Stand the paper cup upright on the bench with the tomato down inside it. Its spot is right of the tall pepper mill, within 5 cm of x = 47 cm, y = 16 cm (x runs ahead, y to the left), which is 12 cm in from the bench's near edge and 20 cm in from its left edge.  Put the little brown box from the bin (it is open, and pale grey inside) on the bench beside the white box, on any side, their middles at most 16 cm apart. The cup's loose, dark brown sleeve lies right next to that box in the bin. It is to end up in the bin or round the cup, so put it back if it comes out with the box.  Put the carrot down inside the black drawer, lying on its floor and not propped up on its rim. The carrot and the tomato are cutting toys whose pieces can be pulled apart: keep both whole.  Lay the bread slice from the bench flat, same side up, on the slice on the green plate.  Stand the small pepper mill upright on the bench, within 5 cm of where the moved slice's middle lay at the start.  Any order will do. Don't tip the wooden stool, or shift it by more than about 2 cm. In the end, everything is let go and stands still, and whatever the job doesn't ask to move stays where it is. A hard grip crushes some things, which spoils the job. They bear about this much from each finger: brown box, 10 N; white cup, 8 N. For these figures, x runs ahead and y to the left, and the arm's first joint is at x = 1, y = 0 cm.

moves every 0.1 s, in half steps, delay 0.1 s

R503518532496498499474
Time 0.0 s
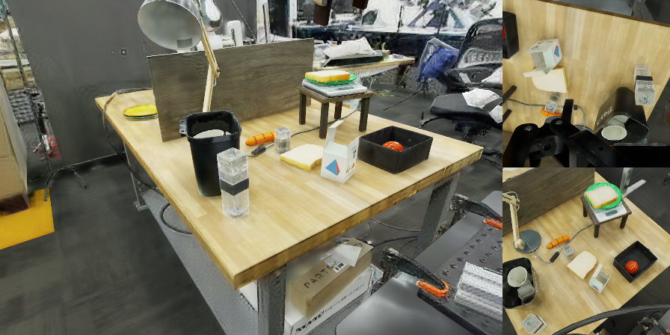C527 R532507375497595531426519435087e638435295

R504534563490496500474
R505556603485492499478
R506570632483490498488
R504580645481488496500
R503584647481486496500
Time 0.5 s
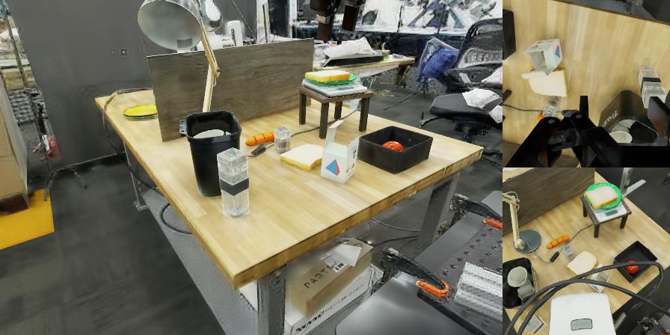C527 R534514387497597523428514432061e632431302

R499580648481486496500
R496574651481486498500
R494572651481486498500
R494574653481486498500
R492576654481486498500
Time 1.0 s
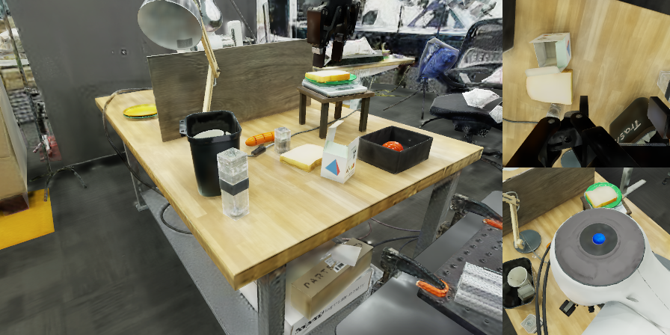C527 R536529412497599510433506426061e616424323

R492576654479486499500
R490576652480488501500
R490576654478488501500
R492578652477488499500
R493576649475486500500
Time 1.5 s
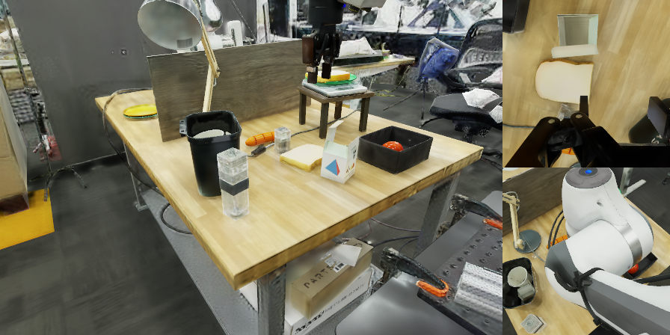C527 R538543438498600498438498422061e600426349

R495584641475486500500
R498592634475486500500
R504610614478488501500
R506622599482490500500
R511634575484492502500
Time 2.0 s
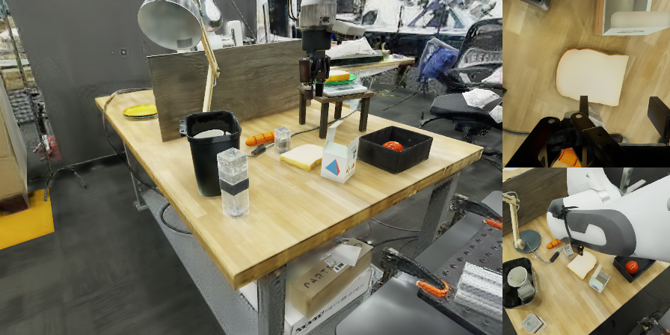C527 R540558459500599487443489419061e589438372

R513640557486494503500
R514642542489494505500
R513642538491496504500
R503598532495496505500
R494554528499498506500
